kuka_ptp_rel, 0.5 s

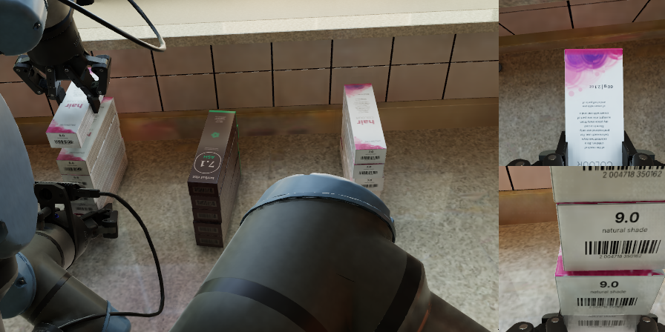R joints -26 -155 -67 -16 37 53, 690 293 15, 87 -9 -49, -11 -99 0, 45. L joints -80 -120 -75 -67 89 14, 745 283 195, 17 -2 -99, -9 -100 0, 44. Camera -4 -6 756, 73 4 -69, 0 -100 -5

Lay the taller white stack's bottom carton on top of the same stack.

R: PTP_REL {A1 1.21, A2 2.59, A3 -5.49, A4 5.67, A5 1.48, A6 -3.58}
R: GRIP(73.5)
L: PTP_REL {A1 -0.02, A2 -0.94, A3 -2.10, A4 3.05, A5 0.00, A6 -0.02}
L: GRIP(5.1)
